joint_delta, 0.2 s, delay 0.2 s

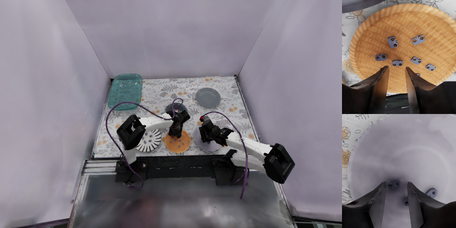R joints 42 59 25 -26 11 22, 174 -176 33, 50 18 -85, 31 -95 -2, 32. L joints -56 105 71 -46 -4 -40, 181 20 40, 15 -9 -99, -27 -96 4, 26. Camera -179 38 941, 51 1 -86, -2 -100 -2

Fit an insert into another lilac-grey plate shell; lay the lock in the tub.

R498503508506504504501 L498513511501487498499
